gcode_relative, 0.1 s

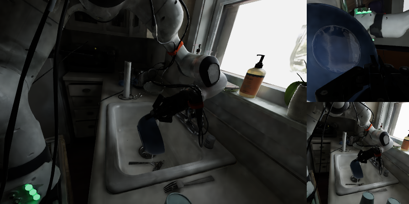R 373 -86 178, -87 22 -43, -40 18 90, 5. Camera 122 -419 441, 56 71 -42, 81 -58 11

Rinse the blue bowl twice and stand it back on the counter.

G91 G1 X1.8 Y-0.9 Z0.2 A0.4 B1.3 C-0.1 S0.0
